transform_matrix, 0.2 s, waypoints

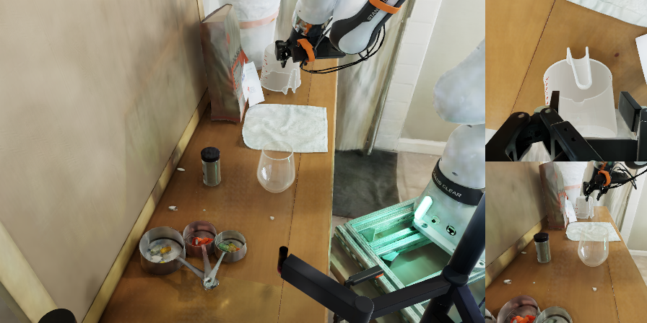R 536 122 124, 48 -9 -87, 20 98 0, 62. Camera -415 715 680, 70 -32 -64, -41 -91 0
matrix: -0.855 0.201 0.479 0.536 0.178 0.980 -0.094 0.122 -0.488 0.005 -0.873 0.124; gripper: 0.062

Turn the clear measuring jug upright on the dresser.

matrix: -0.817 0.166 0.553 0.531 0.139 0.986 -0.091 0.118 -0.560 0.002 -0.828 0.104
